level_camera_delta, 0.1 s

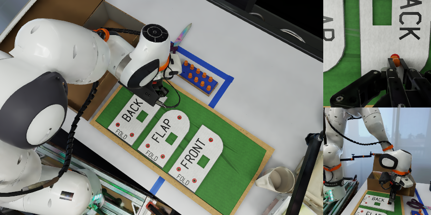R -91 1008 342, -12 98 -16, -80 0 60, 12. Camera 1051, -5 96 28, 100 5 0

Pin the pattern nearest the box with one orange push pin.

R498509500499499501488
